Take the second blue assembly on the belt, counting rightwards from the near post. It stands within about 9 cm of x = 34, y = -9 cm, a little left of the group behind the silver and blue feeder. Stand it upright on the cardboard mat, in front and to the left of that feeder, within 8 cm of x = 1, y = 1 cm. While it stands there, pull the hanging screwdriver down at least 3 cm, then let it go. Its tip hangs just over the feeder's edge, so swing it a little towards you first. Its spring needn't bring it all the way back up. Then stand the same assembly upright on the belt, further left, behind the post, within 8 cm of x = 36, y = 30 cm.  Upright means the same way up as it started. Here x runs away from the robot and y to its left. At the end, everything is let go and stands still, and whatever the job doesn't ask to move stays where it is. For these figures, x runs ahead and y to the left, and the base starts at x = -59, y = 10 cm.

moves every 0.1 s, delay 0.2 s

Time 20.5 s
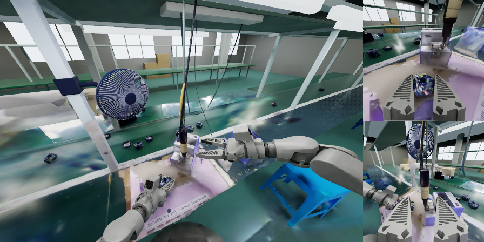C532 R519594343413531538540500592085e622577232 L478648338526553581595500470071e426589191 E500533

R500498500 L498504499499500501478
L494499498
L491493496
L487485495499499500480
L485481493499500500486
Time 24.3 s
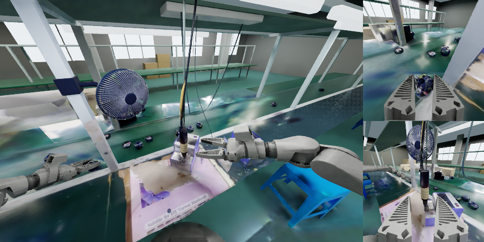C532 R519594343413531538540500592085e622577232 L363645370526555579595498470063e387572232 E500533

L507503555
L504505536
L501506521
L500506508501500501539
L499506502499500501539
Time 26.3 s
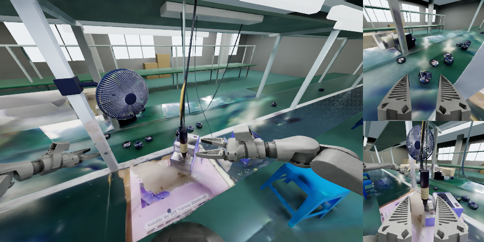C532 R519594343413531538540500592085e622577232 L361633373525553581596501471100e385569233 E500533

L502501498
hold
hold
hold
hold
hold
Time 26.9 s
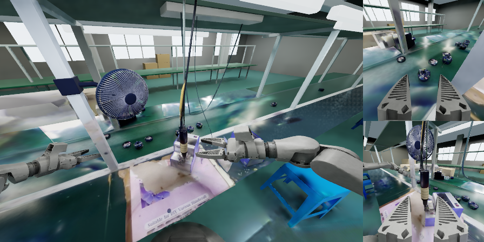C532 R519594343413531538540500592085e622577232 L361633372525553581595500470100e384568231 E500533

hold
hold
hold
hold
hold
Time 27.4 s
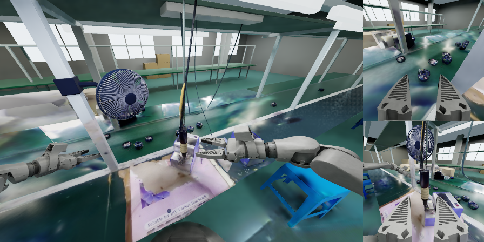C532 R519594343413531538540500592085e622577232 L361633371525553581595500470100e384568231 E500533

hold
hold
hold
hold
hold
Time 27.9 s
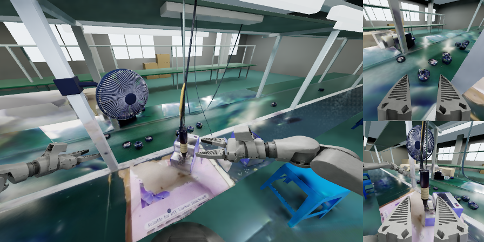C532 R519594343413531538540500592085e622577232 L361633371525553581595500470100e384568231 E500533

hold
hold
hold
hold
hold
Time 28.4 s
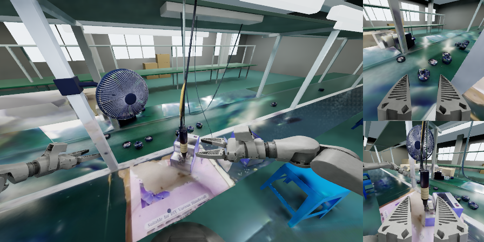C532 R519594343413531538540500592085e622577232 L361633371525553581595500470100e384568231 E500533

done
